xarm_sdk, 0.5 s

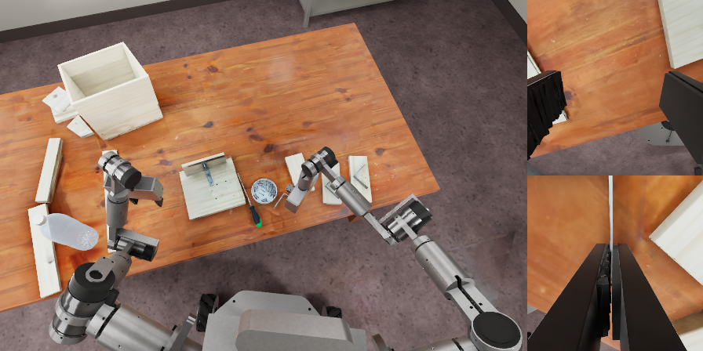R 434 -53 22, -1 0 -100, 88 -48 -1, 2. L 343 449 157, -1 0 -100, 1 -100 0, 72. Camera 52 52 1172, 38 3 -92, 10 -100 1
right.set_servo_cartesian([433.9, -52.7, 22.1, -179.5, 0.4, 61.6])
right.set_gripper_position(19)
left.set_servo_cartesian([343.4, 449.0, 157.2, 180.0, 0.6, 0.5])
left.set_gripper_position(848)

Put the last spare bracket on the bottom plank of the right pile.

right.set_servo_cartesian([454.5, -55.7, 56.3, -179.8, 0.1, 27.6])
right.set_gripper_position(0)
